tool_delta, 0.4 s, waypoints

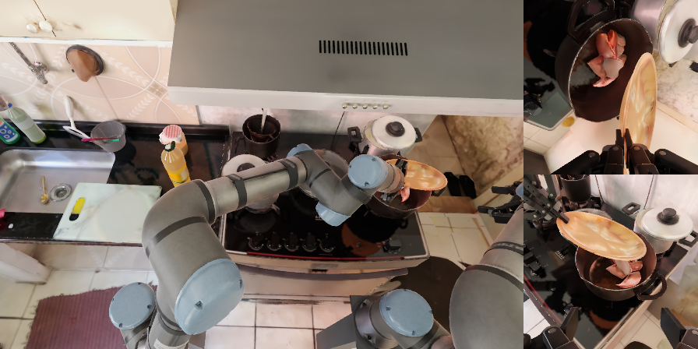R 648 728 406, -49 70 51, 72 0 69, 88. L 434 754 471, 63 70 34, 34 -64 69, 4. Camera 1062, 2 83 55, 100 -2 0

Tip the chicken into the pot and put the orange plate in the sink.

R500500500 L501497502500501500496
